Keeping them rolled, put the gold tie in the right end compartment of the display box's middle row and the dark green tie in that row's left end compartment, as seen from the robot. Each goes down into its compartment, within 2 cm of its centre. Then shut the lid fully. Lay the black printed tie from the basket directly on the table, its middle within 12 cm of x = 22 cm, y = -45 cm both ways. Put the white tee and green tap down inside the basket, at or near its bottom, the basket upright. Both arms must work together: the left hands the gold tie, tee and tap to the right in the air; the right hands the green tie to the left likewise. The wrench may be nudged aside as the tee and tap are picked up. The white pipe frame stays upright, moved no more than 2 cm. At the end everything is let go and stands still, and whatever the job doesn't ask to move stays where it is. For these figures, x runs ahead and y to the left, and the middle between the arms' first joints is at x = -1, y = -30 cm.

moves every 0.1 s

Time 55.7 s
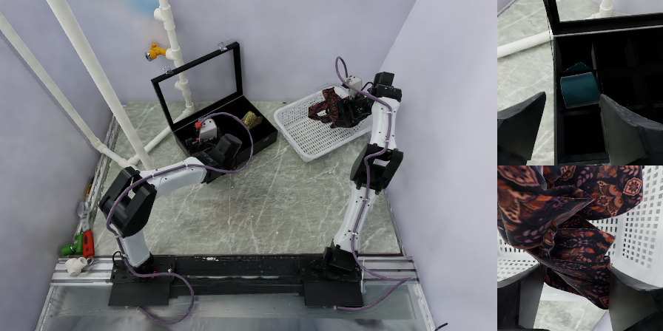C559 R598702424466578552584500554068 L460700391451530582586506550067

R499462501509500504490 L510510478488515492500
R500466501508500503490 L510508479489514492500
R501467501508501503490 L510504481491513492500
R501469501507501502490 L509505485492511494500
R500473501506501502490 L508507485492510495500
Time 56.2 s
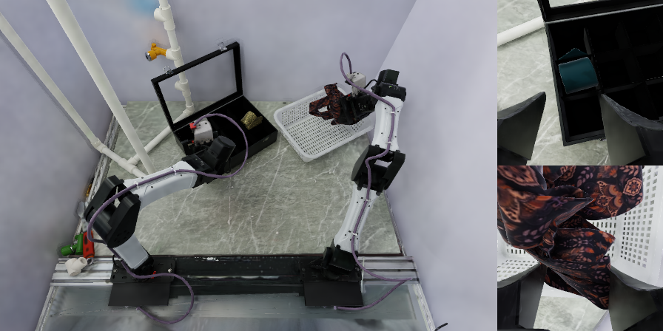C559 R598698424463575555584502554068 L461699386462539584592501540067

R500474501506501501490 L508509485492510496500
R500476502506501501490 L507508484492510496500
R501478501506501500490 L507506484493510495500
R501478501506501500490 L507505486494509496500
R501480501505500500490 L506506489495507497500
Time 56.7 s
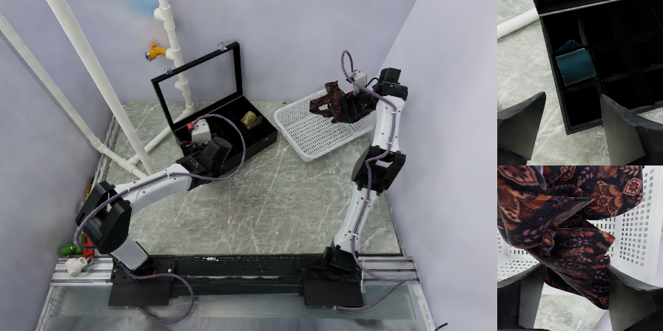C559 R597694423463574557584501554068 L462698383469543585594499534067

R501485502504500500490 L506509491495506498500
R501494503 L505510493495505499500
R501502502 L505509493495504499500
R500505501 L504509493496504499500
R501505501 L504508494497503499500
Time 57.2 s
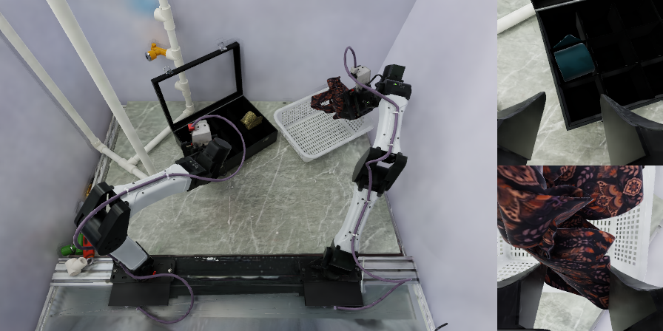C559 R598690424463571560584499554068 L463699382472546584595500531067

R500505500 L503505496498502499500
R500505500 L502500499
R500506500 L501498500
R500505500 L500497501
R500505500 L500497501
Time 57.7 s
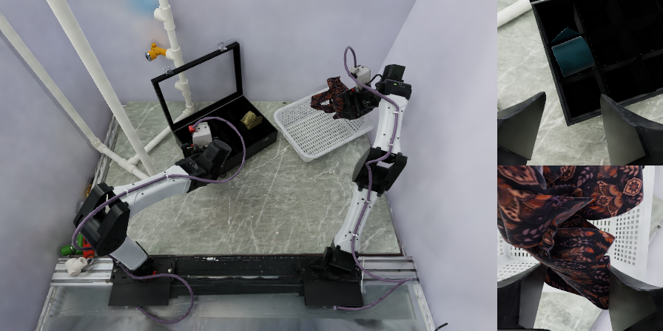C559 R598690424463571560584498554068 L464700381474547584596500530067

R500505500
R500506500
R500505501
R501505501
R501505501
R500505500
R500504500
